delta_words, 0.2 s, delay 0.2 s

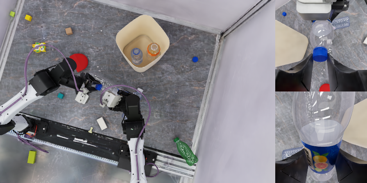R -72 1191 55, -48 67 57, 50 -33 80, 47. L -179 1103 92, 81 51 -28, -49 34 -80, 29. Camera 1382, 0 100 6, 100 0 0

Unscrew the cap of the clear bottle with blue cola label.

R left 3 up 4 away 2 tipaway 1 ccw 1 tipleft 1 close 45 L left 4 up 4 near 2 tipnear 47 ccw 29 tipleft 16 close 29
